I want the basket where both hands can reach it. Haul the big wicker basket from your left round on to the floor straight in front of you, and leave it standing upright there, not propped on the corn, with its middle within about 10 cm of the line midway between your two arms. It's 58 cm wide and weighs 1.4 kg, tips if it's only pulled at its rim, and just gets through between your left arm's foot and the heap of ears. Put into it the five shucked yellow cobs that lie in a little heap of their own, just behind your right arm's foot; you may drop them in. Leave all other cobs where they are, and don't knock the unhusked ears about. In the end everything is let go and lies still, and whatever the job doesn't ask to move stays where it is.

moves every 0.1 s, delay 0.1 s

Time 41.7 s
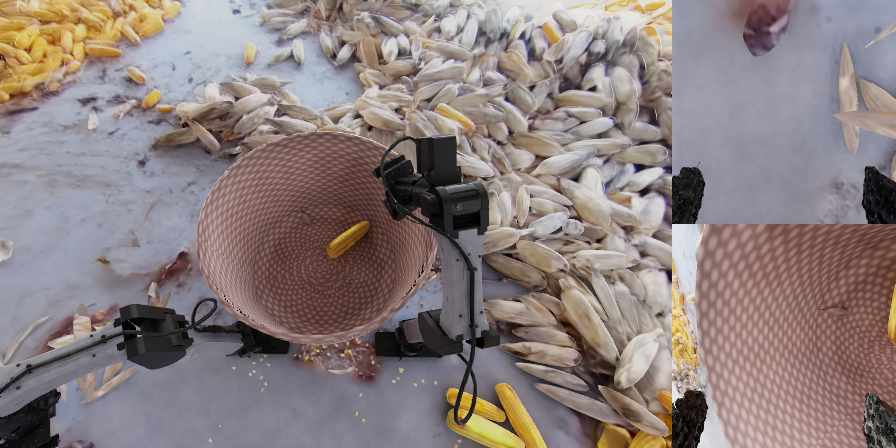C560 R522633353459565563537576446077 L347680235475596485452501588078

R529496496498513500500
R548492495499523502500
R561491494499530503500
R569493491498535503500
R571494490497537504500
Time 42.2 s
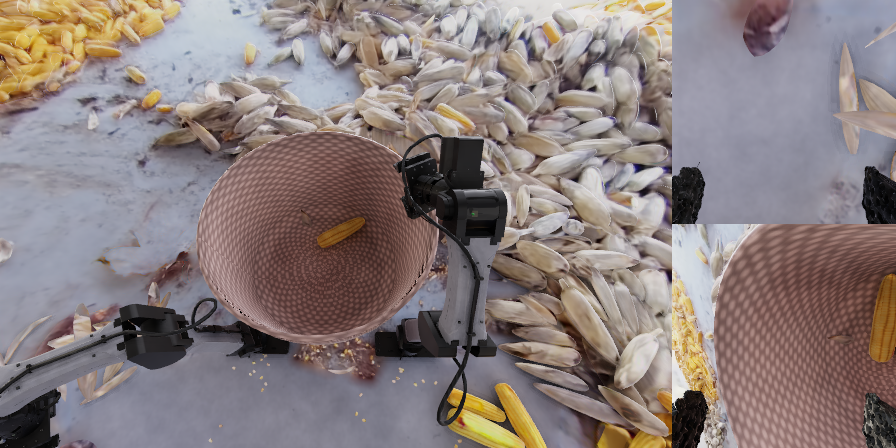C560 R537629353472563573523578442077 L347680235475596485452501588078

R574501489495538504500
R575508489493539505500
R575517488491539507500
R576522487490538509500
R577530486488537511500
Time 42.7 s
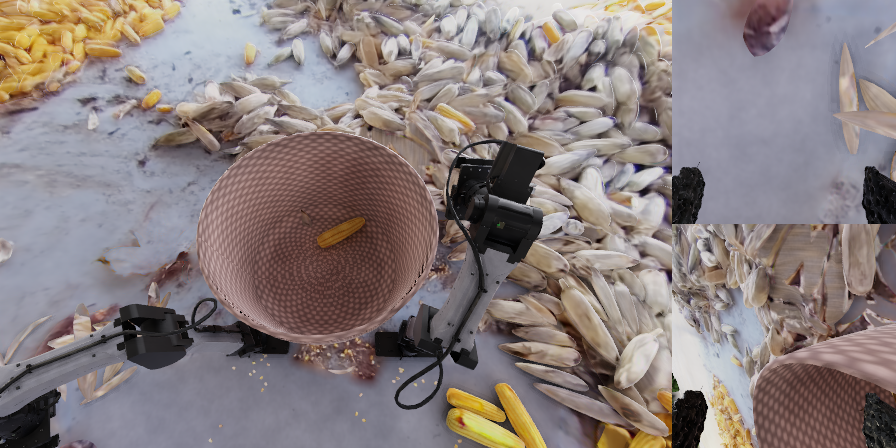C560 R566626349506562578488578439077 L347680235475596485452501588078

R578538485486536513500
R575544481485535516500
R573547475486534518500
R567549464487534519500
R560550456488533520500
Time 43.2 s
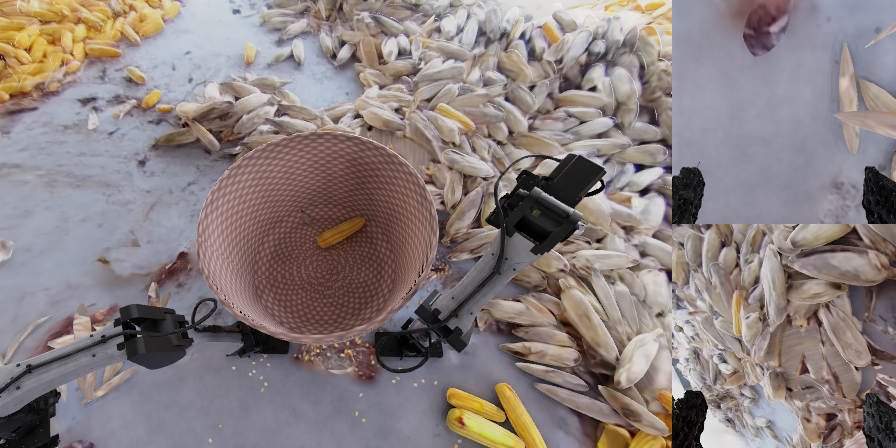C560 R597636341531571563449568448077 L347680235475596485452501588078

R550550447490532521500
R543550441491532521500
R533551436492532522500
R526550433493531521500
R517548430495531521500
